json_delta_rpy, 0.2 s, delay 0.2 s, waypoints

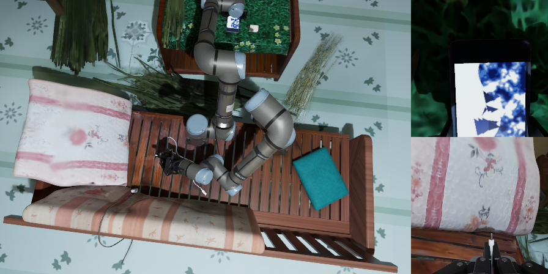R -201 414 255, 32 84 -44, 90 -12 42, 6. L 685 103 192, 1 2 -100, 0 -100 -2, 79. Camera -464 137 1750, 25 3 -97, 12 -99 0

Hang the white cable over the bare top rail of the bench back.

{"right": {"rotation": {"roll": 0.0, "pitch": -0.1, "yaw": 0.4}, "grip": 0.00}, "left": {"position": {"x": -0.9, "y": 0.2, "z": -6.6}, "rotation": {"roll": -0.4, "pitch": 0.3, "yaw": 0.4}, "grip": 0.44}}
